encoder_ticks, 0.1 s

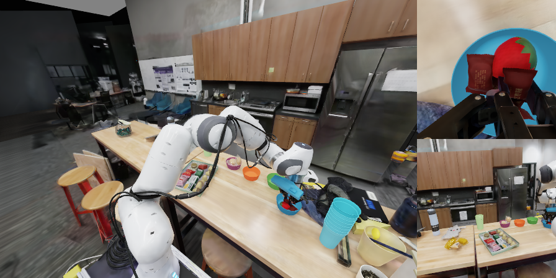R joints -18 33 -20 -102 17 134 -19, 534 -385 47, 0 0 -100, 46 89 0, 24. Camera -127 -335 701, 75 49 -44, 52 -85 -5
1843,2426,1822,888,2236,3571,1829,24

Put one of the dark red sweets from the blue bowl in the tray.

1845,2416,1819,886,2231,3563,1831,0
